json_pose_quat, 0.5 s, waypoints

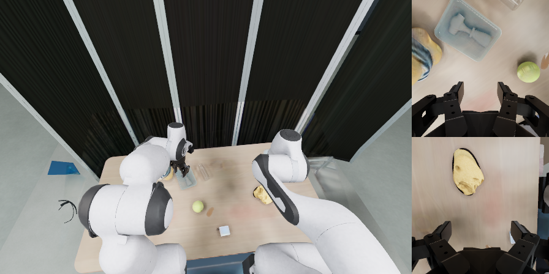R 331 -246 312, 2 0 -100, -100 2 -2, 85. L 447 194 190, -20 6 -98, -57 -82 7, 50. Camera -82 46 1112, 65 -1 -76, -2 -100 -1
{"right": {"position": [0.331, -0.246, 0.312], "rotation": [0.007, -0.701, 0.713, -0.005], "gripper": 0.085}, "left": {"position": [0.447, 0.194, 0.190], "rotation": [0.004, 0.948, -0.300, -0.104], "gripper": 0.050}}

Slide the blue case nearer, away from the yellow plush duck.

{"left": {"position": [0.543, 0.176, 0.103], "rotation": [0.006, 0.987, 0.042, -0.154]}}
